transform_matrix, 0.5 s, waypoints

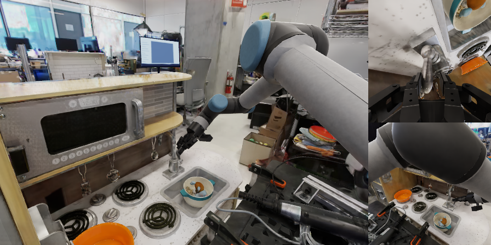R 718 -129 151, 2 84 -54, -87 28 40, 30. Camera 234 393 572, 61 -70 -37, -74 -67 5
matrix: -0.485 -0.874 0.024 0.718 -0.463 0.281 0.841 -0.129 -0.742 0.397 -0.541 0.151; gripper: 0.030

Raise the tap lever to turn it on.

matrix: -0.380 -0.924 0.027 0.714 -0.496 0.229 0.837 -0.131 -0.780 0.305 -0.546 0.157
